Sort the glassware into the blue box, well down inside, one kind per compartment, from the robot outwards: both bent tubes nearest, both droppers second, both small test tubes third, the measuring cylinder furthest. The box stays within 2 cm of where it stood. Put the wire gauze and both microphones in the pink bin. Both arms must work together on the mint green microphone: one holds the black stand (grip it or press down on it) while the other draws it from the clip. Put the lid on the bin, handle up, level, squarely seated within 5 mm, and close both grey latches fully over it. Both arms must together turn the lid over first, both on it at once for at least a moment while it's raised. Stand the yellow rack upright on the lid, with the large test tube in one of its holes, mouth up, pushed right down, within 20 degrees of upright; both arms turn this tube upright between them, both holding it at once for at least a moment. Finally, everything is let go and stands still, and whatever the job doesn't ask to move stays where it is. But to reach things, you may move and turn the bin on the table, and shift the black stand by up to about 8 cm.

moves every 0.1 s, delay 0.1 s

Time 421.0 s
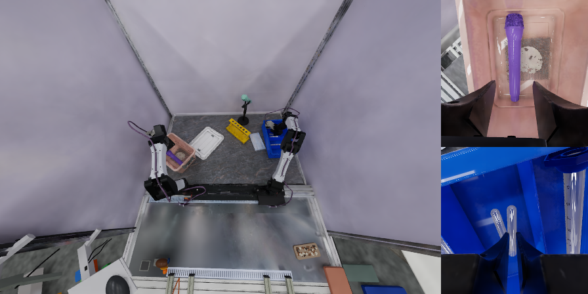C561 R609733410461591516522492597010 L395688359453582532563505578050

hold
hold
R501500500500500499514
R501500500501500499507
R501500501501500499506
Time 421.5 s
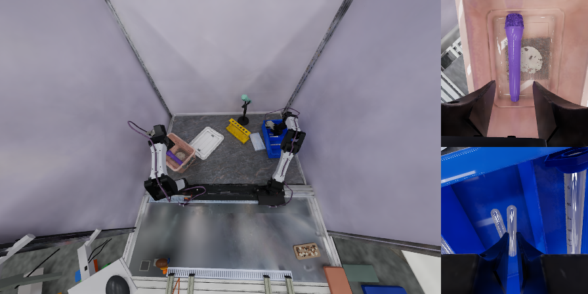C561 R609733410461591516522492597015 L395688359453582532563505578050

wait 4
R501488500
R501476500503500499500
R501454500505500498500
R501432499507500498500
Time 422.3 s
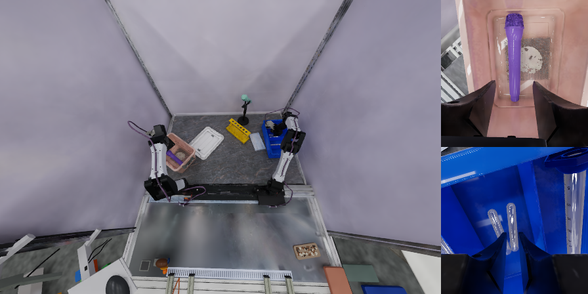C561 R609733410461591516522493597017 L395688359453582532563505578050

R491414500508500497510
R492420504509500496510
R483419501508500496508
R470437496504500497500
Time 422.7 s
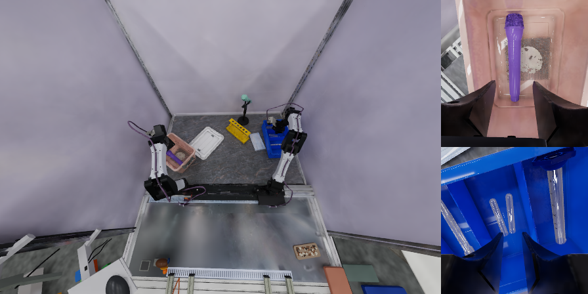C561 R608719410462590518522490597027 L395688359453582532563505578050

R459449494500500497500
R453456492499501497500
R467460495501502497500
R470460495502503496500
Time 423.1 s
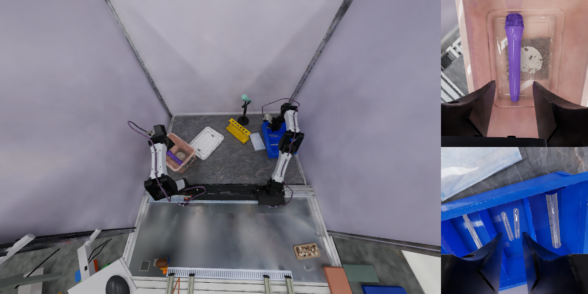C561 R596711408461591513520495598027 L395688359453582532563505578050

R471458496502503496500
R465457496502503495500
R470459497503502496500
R466467495503502496500
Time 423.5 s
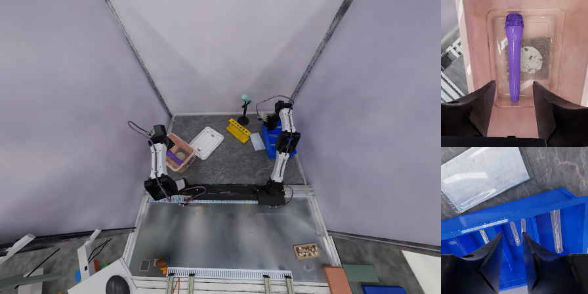C561 R586706407462592510521498598027 L395688359453582532563505578050

R467471493502503496500
R462470494503503496500
R469471495504502496500
R467471495505502497500
